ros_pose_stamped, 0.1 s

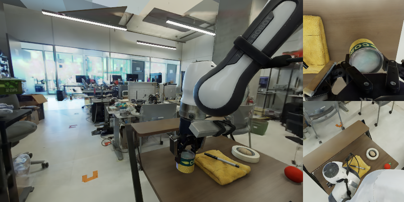R 601 235 82, 7 1 -100, 0 100 1, 65. Camera 267 526 368, 90 -39 -17, -39 -92 3
pose: {position: {x: 0.6013, y: 0.2353, z: 0.0817}, orientation: {x: -0.001, y: 0.999, z: 0.006, w: 0.036}}
gripper: {position: 0.0647}

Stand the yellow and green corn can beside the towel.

pose: {position: {x: 0.6072, y: 0.2438, z: 0.0569}, orientation: {x: -0.001, y: 0.999, z: 0.000, w: 0.043}}
gripper: {position: 0.0249}
